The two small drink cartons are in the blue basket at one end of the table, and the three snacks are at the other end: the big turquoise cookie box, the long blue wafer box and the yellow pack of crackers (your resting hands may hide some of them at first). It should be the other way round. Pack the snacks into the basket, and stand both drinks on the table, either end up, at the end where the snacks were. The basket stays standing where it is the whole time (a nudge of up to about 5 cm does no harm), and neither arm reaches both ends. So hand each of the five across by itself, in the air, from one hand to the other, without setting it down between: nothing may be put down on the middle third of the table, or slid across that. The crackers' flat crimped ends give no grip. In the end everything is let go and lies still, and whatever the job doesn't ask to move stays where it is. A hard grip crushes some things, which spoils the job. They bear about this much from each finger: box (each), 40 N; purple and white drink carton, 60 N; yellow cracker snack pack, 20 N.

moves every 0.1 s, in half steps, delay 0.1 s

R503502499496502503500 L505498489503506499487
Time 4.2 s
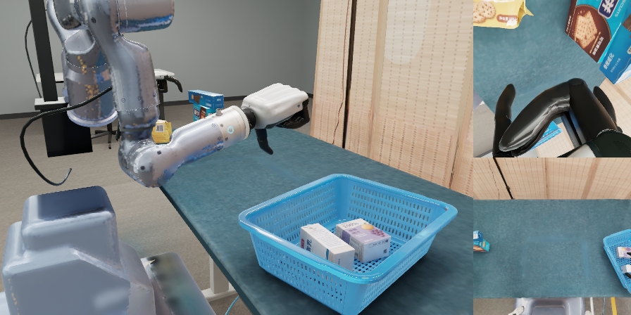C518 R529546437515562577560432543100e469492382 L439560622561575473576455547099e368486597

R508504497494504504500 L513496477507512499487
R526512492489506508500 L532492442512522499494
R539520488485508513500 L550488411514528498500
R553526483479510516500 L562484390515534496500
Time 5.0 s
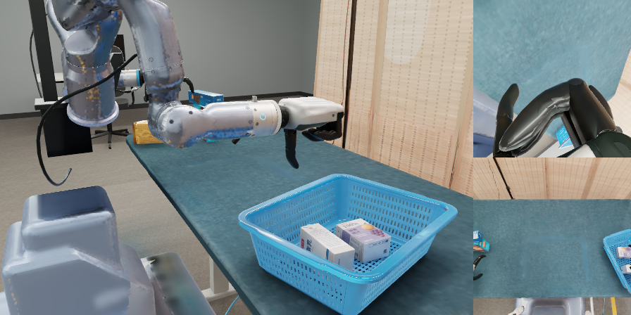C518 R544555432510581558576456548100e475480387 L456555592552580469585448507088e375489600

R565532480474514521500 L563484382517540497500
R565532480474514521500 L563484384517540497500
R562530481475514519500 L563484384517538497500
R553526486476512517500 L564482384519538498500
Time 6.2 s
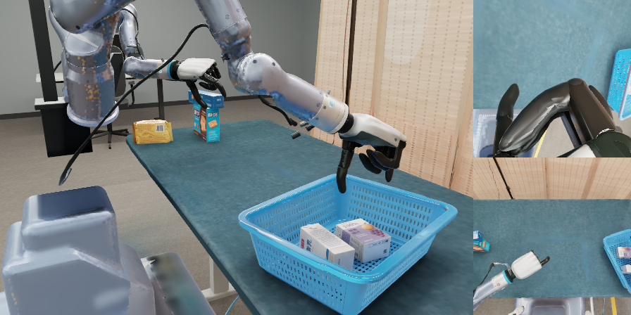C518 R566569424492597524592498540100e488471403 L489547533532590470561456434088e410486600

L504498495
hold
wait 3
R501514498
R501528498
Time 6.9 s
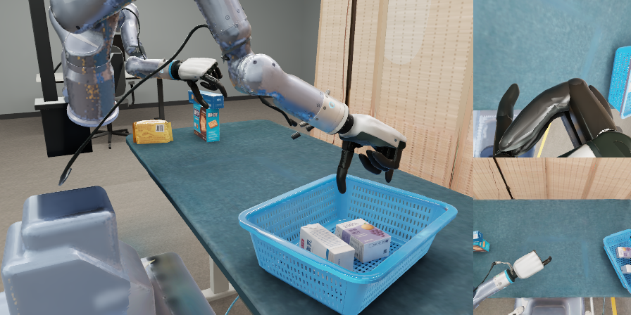C518 R566570425492597524592498540100e488472403 L489547532532590471560457433088e411486600

R500560496500502500500
R501580494
R495592496
R495590497
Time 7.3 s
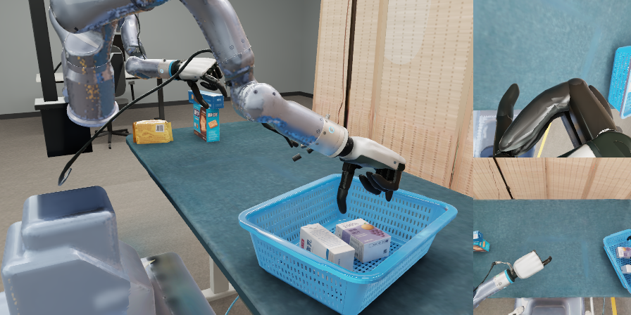C518 R567582424493597524592497540100e491482403 L489547532532590471560457433088e411486600

R494572499
R494552499
R499532497
R498524499
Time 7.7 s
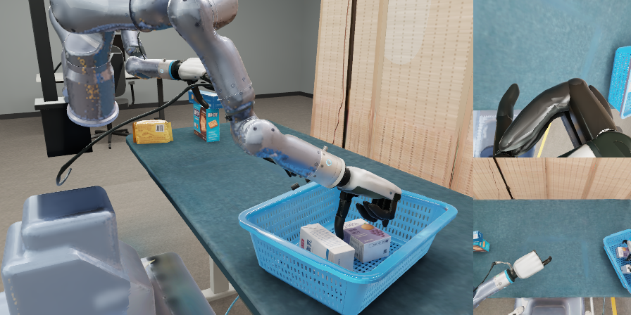C518 R567594424493597524592497540100e492494404 L489547532532590471560457433088e411486600

R498512499500500500460
R499504497500500500460
R500502496500502500460
R500500496500502500460
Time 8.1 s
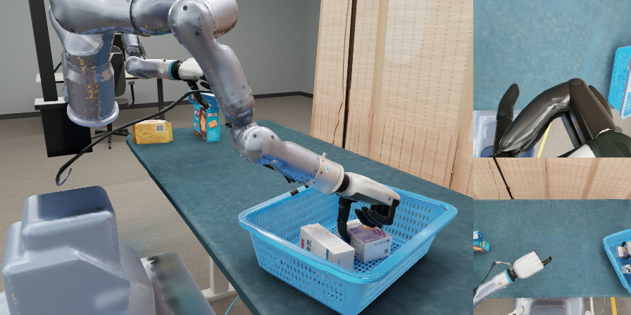C518 R567597424493597524592497540061e492497405 L489547532532590471560457433087e411486600

R499500497500500500460
R498500499500500500460
R499500497500500500460
hold
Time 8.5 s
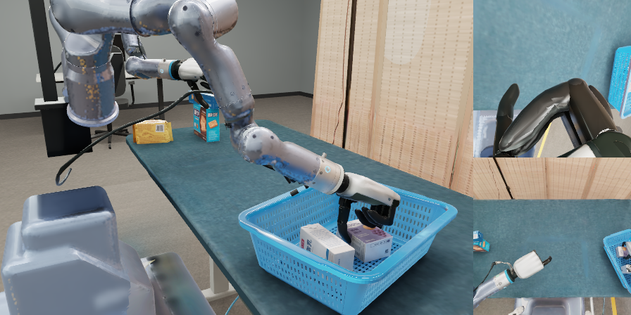C518 R567597424493597524592497540060e491497405 L489547532532590471560457433087e411486600

hold
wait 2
R500482500
R500462500
R499424511506498501490
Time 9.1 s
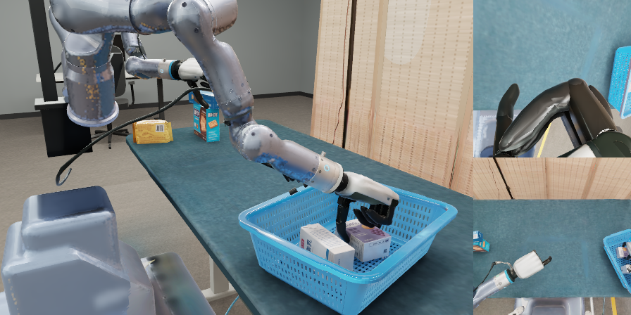C518 R566595424492597524592498539060e491494404 L489547532532590471560457433087e411486600

R497398521510496503490
R486388538514494507490
R471390555520492510490
R456412577521488512490
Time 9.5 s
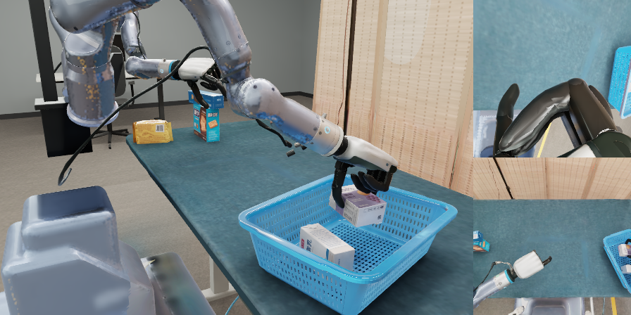C518 R562577429486593533591500540060e489477402 L489547532532590471560457433087e411486600

R445430591524488514490
R435454604524486514490
R435466604523488511490
R430476608524490514490
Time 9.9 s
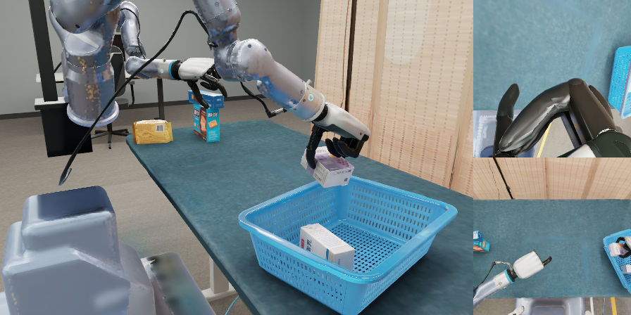C518 R549565447473584547588502547060e484466402 L489547532532590471560457433087e411486600

R431478611526490515490
R430484613527490513490
R430490613527490513490
R427494616528490516490
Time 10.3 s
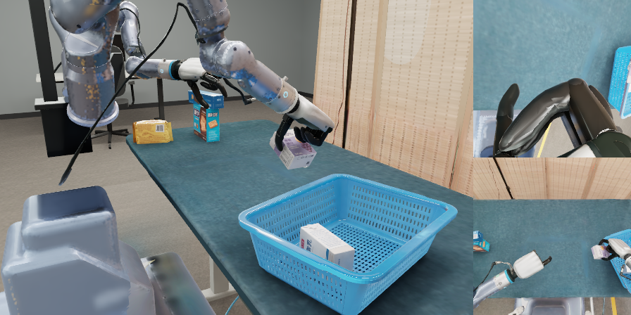C518 R535562468461571558585502553060e485466403 L489547532532590471560457433087e411486600

R428494614528490516490
R428496614530490517490
R428498614530490517490
R425498615530490517490
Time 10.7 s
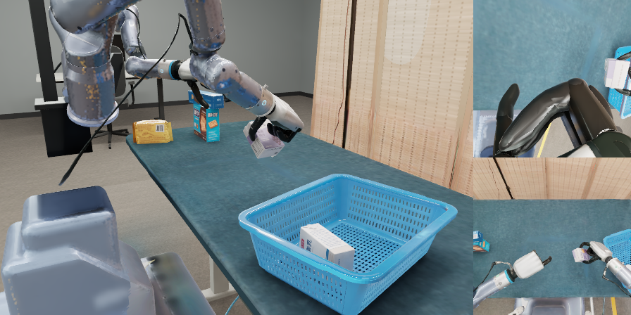C518 R520563490450554568581501559060e490474406 L489547532532590471560457433087e411486600

R424498612529490518490
R426498609529490518490
R432498605528490516490
R443498586525492512490
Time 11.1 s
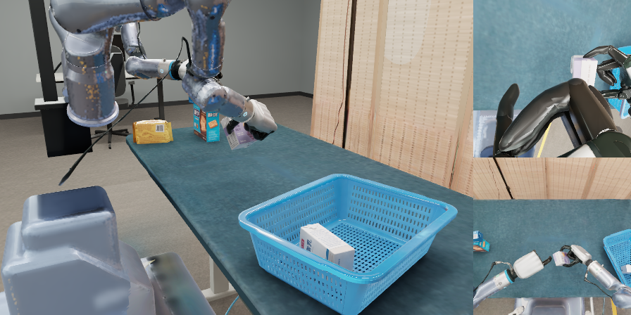C518 R505563511439533572577499564060e496488412 L489547532532590471560457433087e411486600

R452496572522492510490
R469496550514494507490
R479494534509496504490
R491494518
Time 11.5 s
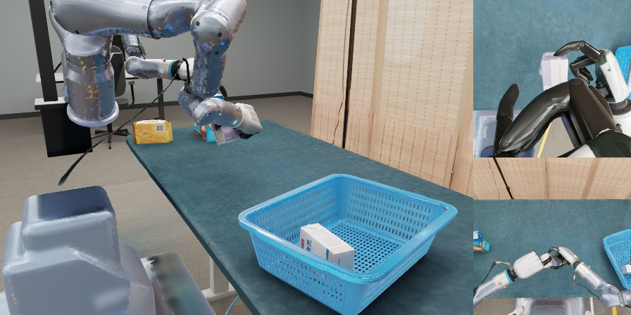C518 R497564523434520573574497568060e497499417 L489547532532590471560457433087e411486600

R496494509
R500494504
R500494504
R500494504
R500494504
R500496504
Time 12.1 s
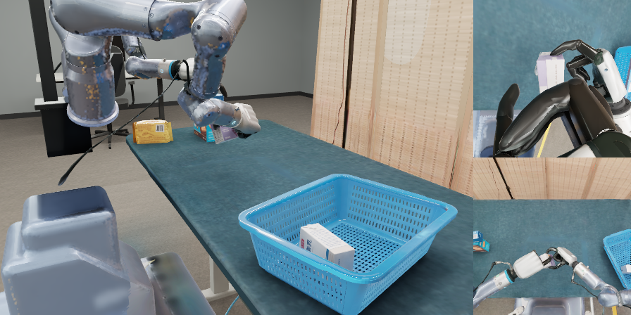C518 R496564525434519573573497568060e497500418 L489547532532590471560457433087e411486600

hold
hold
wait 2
L508516502497498501500
L516532503495496502500
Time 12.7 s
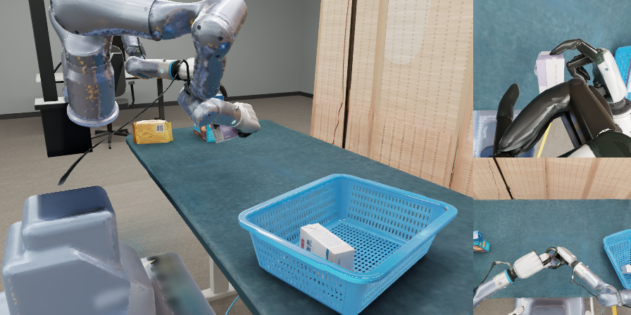C518 R496563525434519573573496568060e497500419 L490547532532590471560456433087e412487599

L520546496
L519552487
L512540484
L506524487
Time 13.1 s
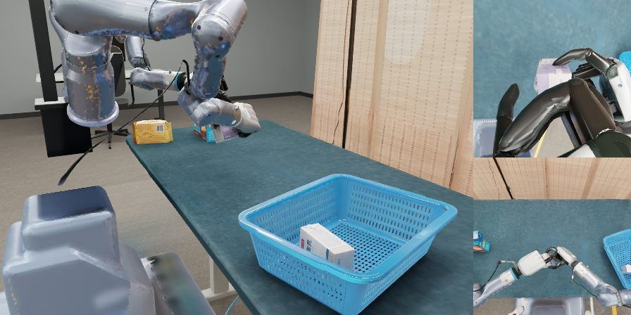C518 R496563525434519573573496568060e497500419 L494556531532590469562456435087e414495598

L503512495498502499460
L501504498498502499460
L501498498501500498460
L499498497501500498460
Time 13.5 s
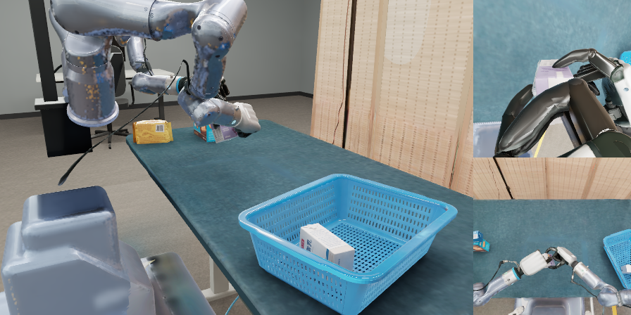C518 R496563525434519573573496568060e497500419 L494558530532589469561455435042e416498597

L497500496500500500465
L497500496500500500465
L497500496500500500465
hold
